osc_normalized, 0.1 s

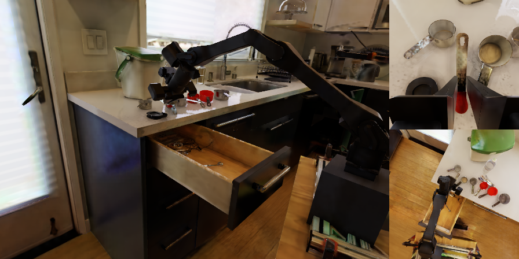R 644 87 53, 67 -9 -74, -13 -99 0, 10. Camera -33 645 269, 64 -69 -35, -72 -70 6

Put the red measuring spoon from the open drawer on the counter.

[-0.001, 0.005, 0.002, 0.001, -0.004, 0.001, 0.92]
